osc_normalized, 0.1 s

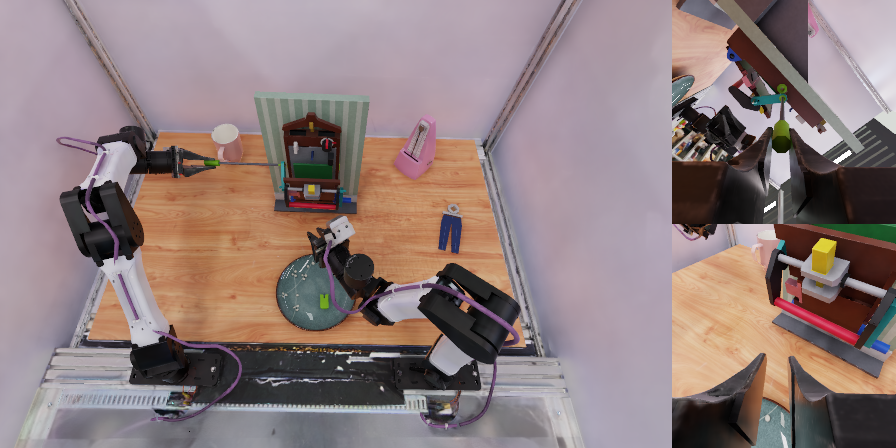R 297 -9 157, 83 56 1, 56 -83 -1, 19. L 475 270 195, 33 -88 -34, 72 0 69, 15. Camera -120 -49 917, 50 -1 -86, 1 -100 2

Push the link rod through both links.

[0.000, 0.000, 0.000, 0.000, 0.000, 0.000, 0.53, -0.001, 0.000, -0.005, -0.005, 0.000, -0.004, 1.00]
